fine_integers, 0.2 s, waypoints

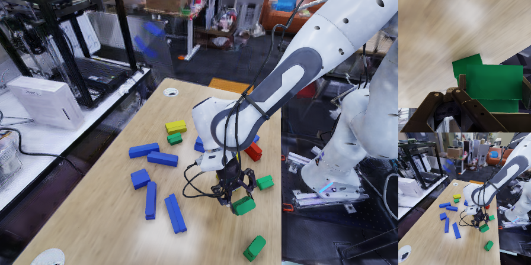R 344 232 107, -50 43 -75, -80 -57 20, 64. Camera 467 513 693, 7 -69 -72, -98 -16 5
34400,23166,10664,-24482,13855,10386,6360

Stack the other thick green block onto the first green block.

32691,27573,10944,-23522,10911,12565,2368
